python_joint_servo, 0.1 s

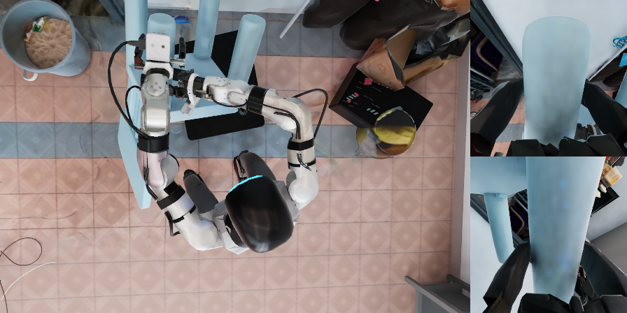R joints -116 -38 112 20 -17 -1 -12, 407 79 965, 55 79 -26, -44 54 72, 64. L joints -109 28 -38 49 -58 62 -3, 469 31 1021, 76 -36 -54, -47 -88 -8, 80. Camera 214 33 1801, -8 -6 -99, -41 -91 9
right.servo_j([-2.029, -0.657, 1.954, 0.350, -0.291, -0.019, -0.201])
right.gripper.move(0.064)
left.servo_j([-1.905, 0.487, -0.657, 0.855, -1.012, 1.079, -0.054])
left.gripper.move(0.080)

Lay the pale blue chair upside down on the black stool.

right.gripper.move(0.024)
left.servo_j([-1.908, 0.487, -0.664, 0.849, -1.002, 1.075, -0.043])
left.gripper.move(0.039)
